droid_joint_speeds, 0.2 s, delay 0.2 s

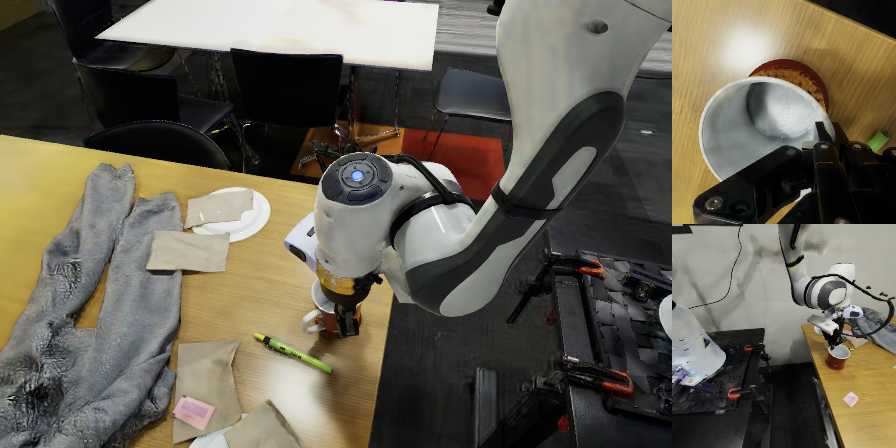R joints 11 36 -2 -124 -20 161 4, 552 79 79, 6 -13 -99, -38 91 -14, 6. Camera 477 427 668, 17 -68 -72, -97 -25 1

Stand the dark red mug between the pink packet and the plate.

[-0.41, 0.09, 0.03, 0.29, 0.09, -0.15, -0.50, 1.00]
